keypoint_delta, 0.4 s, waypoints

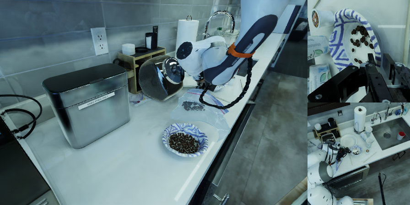R 301 357 732, 55 65 52, -47 76 -45, 20. Camera 402, 1 54 84, 100 -1 0

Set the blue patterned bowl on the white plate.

R505517512503495503499503500
